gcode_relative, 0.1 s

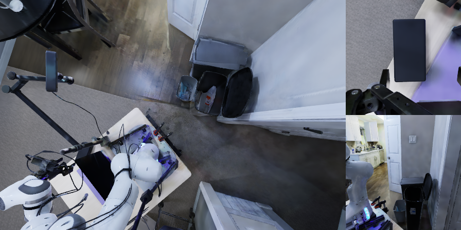R 301 411 175, 11 -23 -97, -87 -50 2, 87. Camera 60 -292 1089, 4 -2 -100, -64 -77 -1

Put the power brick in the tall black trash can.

G91 G1 X0.2 Y-0.2 Z-2.8 A0.1 B-0.1 C0.1 S87.5
